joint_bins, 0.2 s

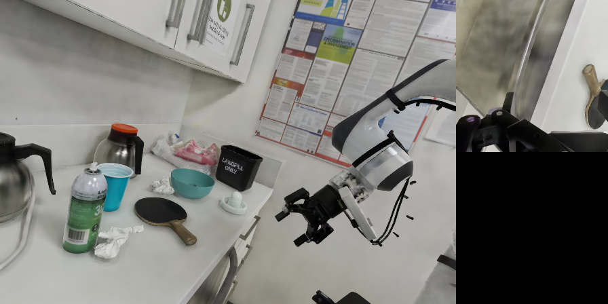R joints -2 -18 -27 -168 53 142 -40, 332 -50 110, 32 53 -79, 47 64 61, 88. Camera 42 511 407, 70 -68 -22, -62 -73 28

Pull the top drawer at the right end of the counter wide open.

129 151 113 141 153 114 97 255
